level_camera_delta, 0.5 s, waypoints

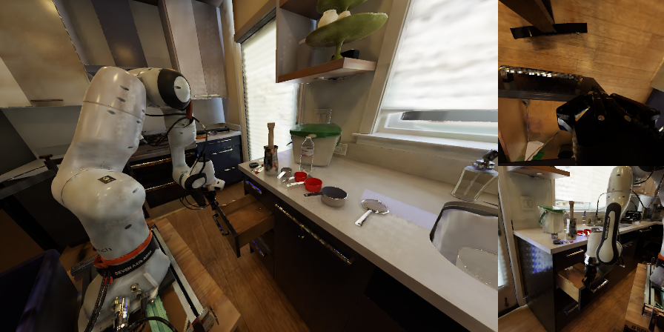R -261 579 686, -4 99 10, -65 -10 75, 0. Camera 379, -3 41 91, 100 7 0

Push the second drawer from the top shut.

R646507600528507467500
